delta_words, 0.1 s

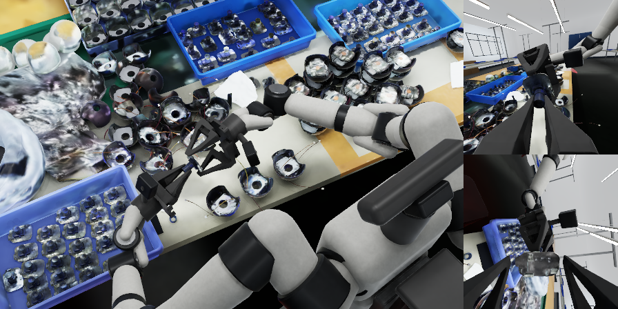R -77 1053 631, -71 14 -68, -28 -96 10, 75. L -103 1060 611, 72 -15 68, 70 9 -71, 15. Camera 1282, 0 85 53, 100 0 0

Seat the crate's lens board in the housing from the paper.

R left 1 up 1 tipaway 0 close 30 L right 0 close 15
